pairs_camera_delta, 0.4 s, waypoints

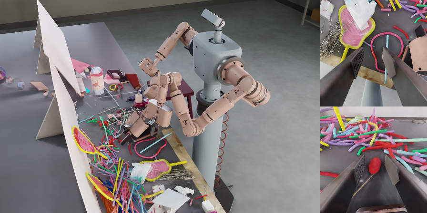R -231 201 1919, -68 73 7, -45 -50 74, 40. L -27 155 1763, -15 89 42, -70 -40 59, 38. Camera 1268, 0 -83 -56

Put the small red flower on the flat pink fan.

R: position x=+3 y=-9 z=-5 rotation rx=-0.1 ry=+0.0 rz=-0.6 | L: position x=+0 y=+0 z=+3 rotation rx=+0.3 ry=-0.2 rz=+0.1 grip=+1
